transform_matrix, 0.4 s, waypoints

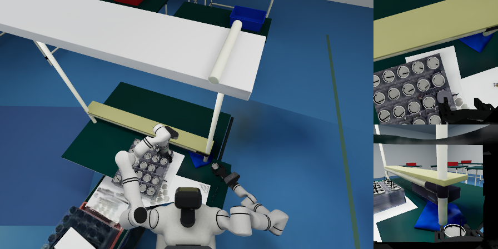R 384 -203 67, 78 52 -35, 55 -84 0, 47. L 371 138 234, 0 0 -100, -58 -82 0, 61. Camera -123 14 1387, 55 0 -84, 1 -100 1
right matrix: 0.293 0.549 0.783 0.384 0.187 -0.836 0.516 -0.203 0.938 -0.004 -0.348 0.067; gripper: 0.047
left matrix: 0.815 -0.579 0.000 0.371 -0.579 -0.815 -0.002 0.138 0.001 0.002 -1.000 0.234; gripper: 0.061

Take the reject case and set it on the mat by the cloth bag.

right matrix: 0.309 0.535 0.787 0.391 0.196 -0.845 0.497 -0.228 0.931 0.001 -0.366 0.033; gripper: 0.036
left matrix: 0.815 -0.579 0.000 0.371 -0.579 -0.815 -0.003 0.138 0.002 0.002 -1.000 0.234; gripper: 0.062
